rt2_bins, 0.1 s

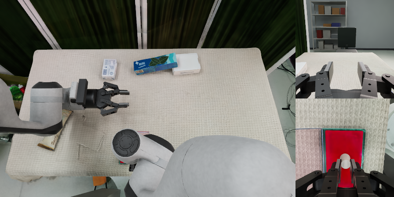R 249 51 47, 1 0 -100, -100 -6 -1, 14. L 442 98 163, 6 -100 1, -100 -6 1, 40. Camera 172 -2 859, 37 2 -93, 6 -100 1

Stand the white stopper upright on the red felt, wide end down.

0 128 128 128 128 128 128 242 128 128 128 128 128 128 136
